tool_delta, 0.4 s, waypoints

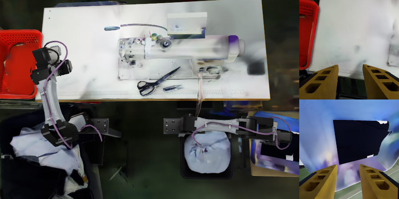R 536 1563 58, 32 94 -9, 92 -34 -18, 39. L -524 1160 395, -7 89 45, 99 0 16, 43. Camera 1679, -9 98 19, 100 9 0

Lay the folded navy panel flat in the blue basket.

R501545420485502500501 L501500500501500500499
